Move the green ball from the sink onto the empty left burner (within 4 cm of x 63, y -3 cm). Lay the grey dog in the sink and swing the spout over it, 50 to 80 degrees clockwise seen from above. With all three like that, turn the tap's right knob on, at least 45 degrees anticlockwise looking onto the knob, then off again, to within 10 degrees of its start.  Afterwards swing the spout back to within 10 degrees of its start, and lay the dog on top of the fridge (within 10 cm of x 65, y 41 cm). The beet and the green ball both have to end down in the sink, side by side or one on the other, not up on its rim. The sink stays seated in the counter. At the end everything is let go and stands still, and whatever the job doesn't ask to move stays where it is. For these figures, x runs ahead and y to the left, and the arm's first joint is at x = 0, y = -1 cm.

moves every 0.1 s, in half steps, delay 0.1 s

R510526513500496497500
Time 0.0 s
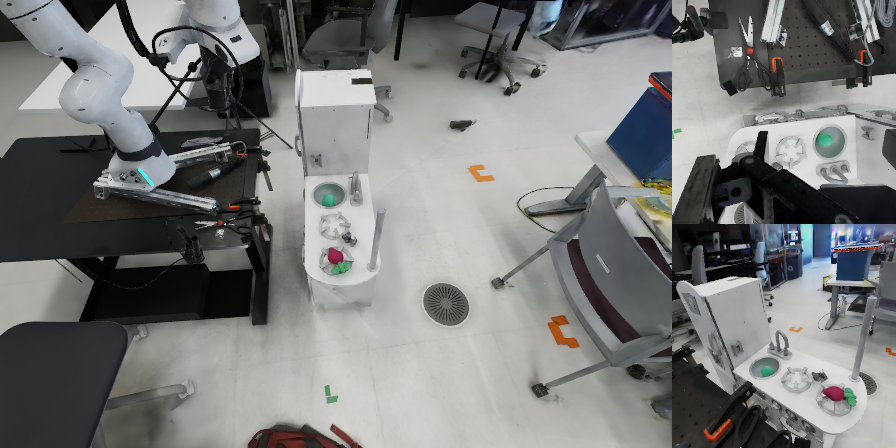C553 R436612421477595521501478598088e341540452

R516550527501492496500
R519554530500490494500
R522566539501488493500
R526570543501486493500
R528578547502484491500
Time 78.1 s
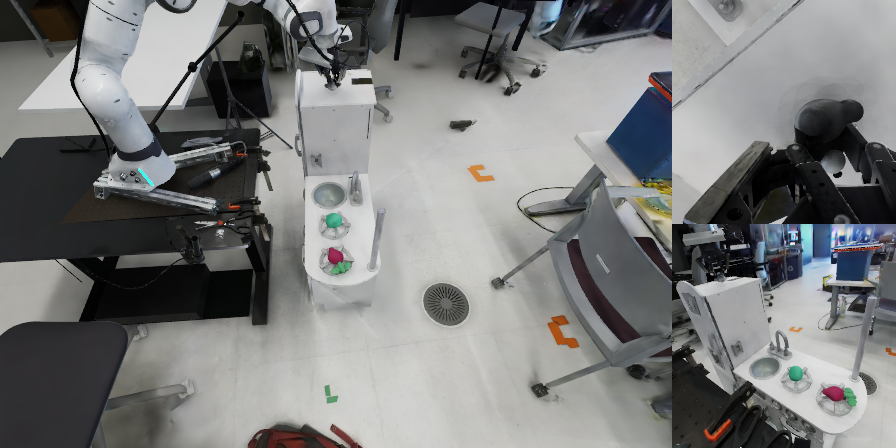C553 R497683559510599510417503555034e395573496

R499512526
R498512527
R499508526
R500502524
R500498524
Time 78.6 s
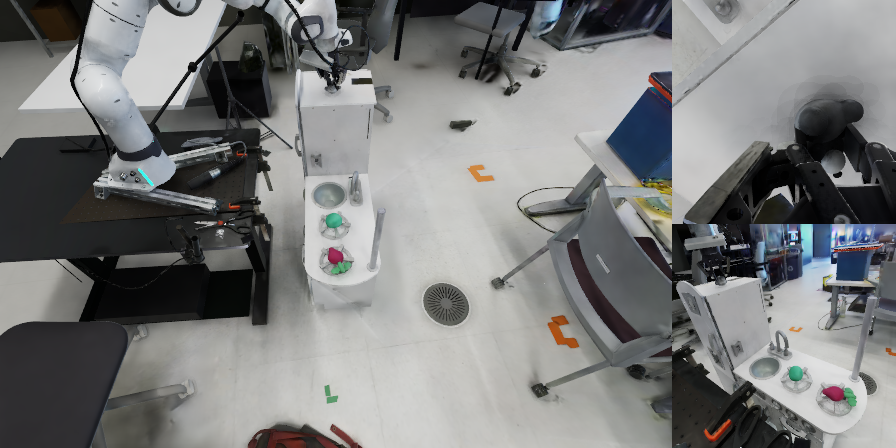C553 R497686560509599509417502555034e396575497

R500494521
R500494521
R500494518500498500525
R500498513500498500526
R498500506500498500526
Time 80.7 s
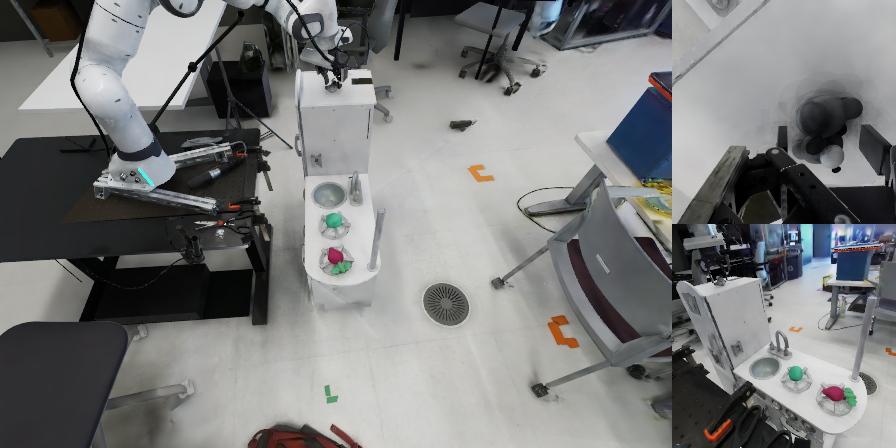C553 R498683562509599510416503555060e396575497

R493426434500496500528
R489440412500494500525
R483466425500494500516
R477482420499488502508
R472492416499484502500
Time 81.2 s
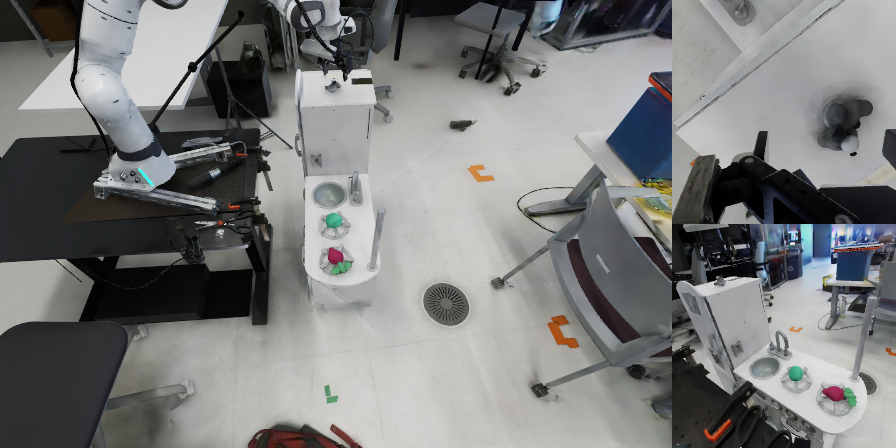C553 R500672551510599509416503555088e393568492

R473496406498480499500
R477494422498482499500
R480496422500482497500
R481498421501480496500
R482502411501478496500
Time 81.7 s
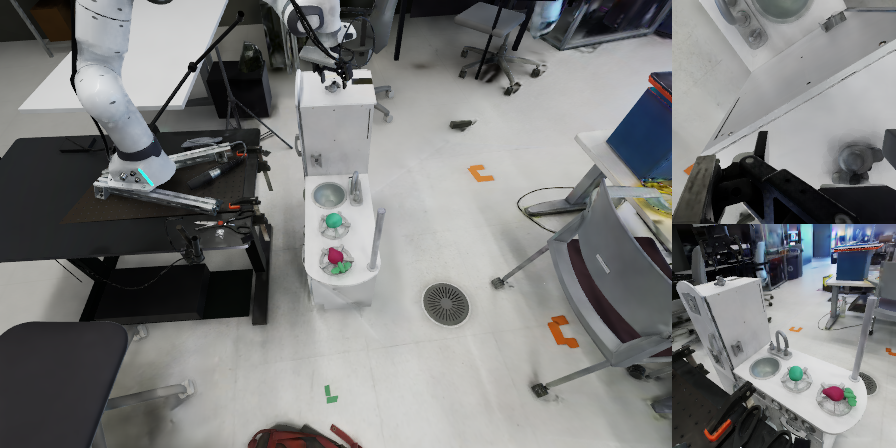C553 R498672536507599507412503547088e391563486

R482502429502480494500
R483506428502480494500
R481512426502480494500
R482516419501478496500
R482512438502482494500
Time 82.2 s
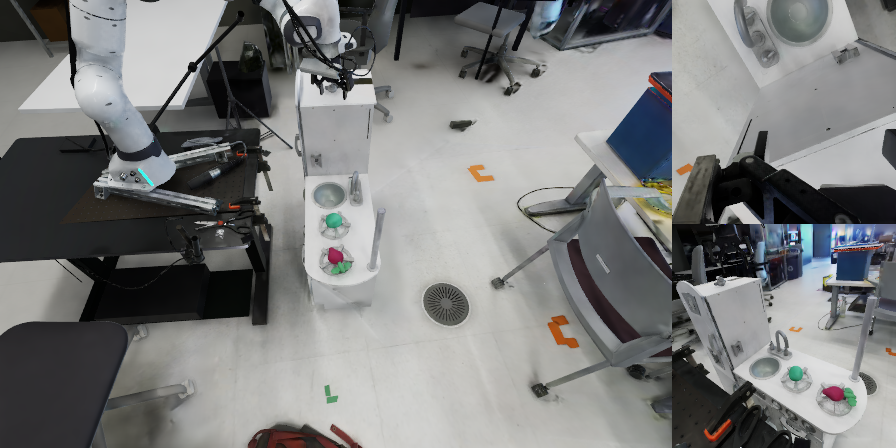C553 R498675520507600506408504539088e391560481

R485518437502482494500
R485522435502480494500
R484530426502478494500
R486522443502482494500
R487528441502482494500
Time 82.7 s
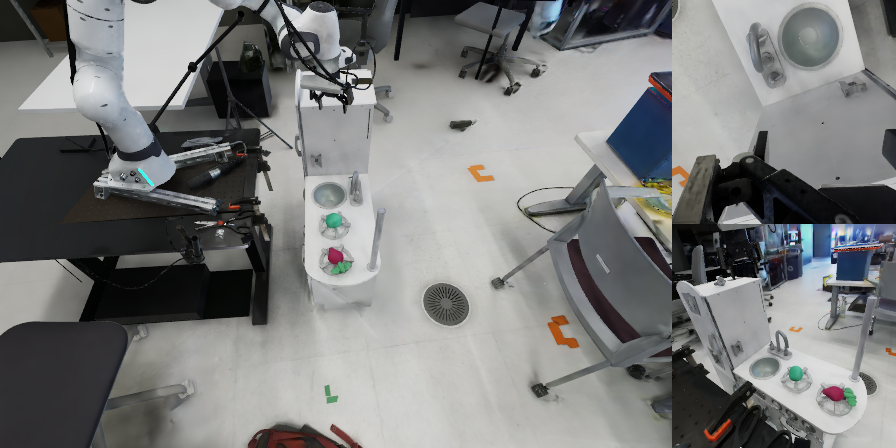C553 R497680508507600506405505531088e391559476

R487532441502480494500
R488540434502478494500
R490532450504482495500
R495540448504482495500
R497548448502482494500
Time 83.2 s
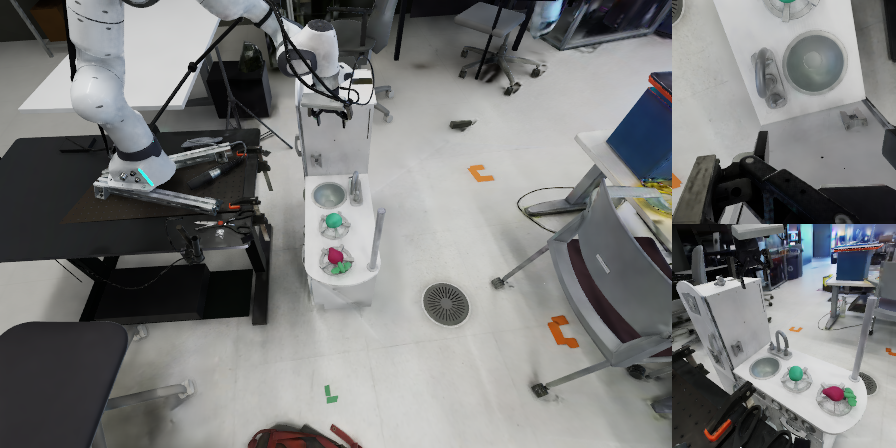C553 R496687494507600505402505521088e393560472

R500560442502480494500
R500552457502484494500
R501554453502482494500
R502556452502482494500
R501560443502480494500
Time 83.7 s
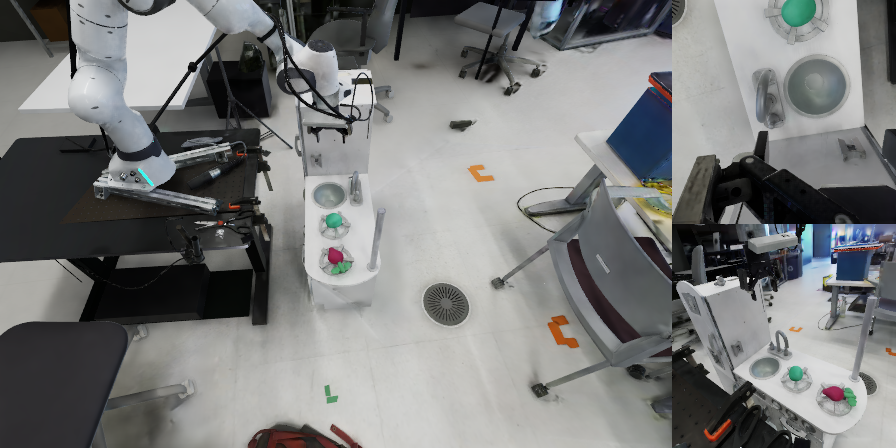C553 R496696483506600504401506512088e396563468

R502548454504484493500
R502552452504484493500
R502554449502482494500
R503560442502480494500
R504548456502484494500
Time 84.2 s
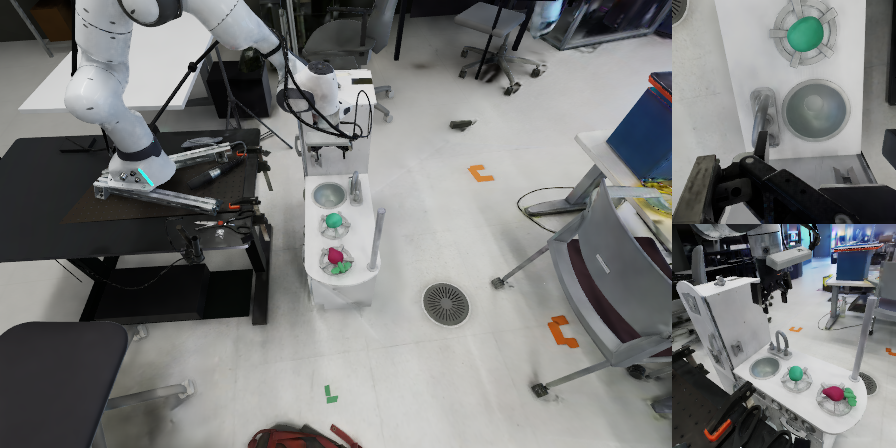C553 R495706471506600504400506502088e401567464

R506552453502482494500
R509554450501482493500
R510560443501480493500
R511548454501484493500
R513552451501482493500
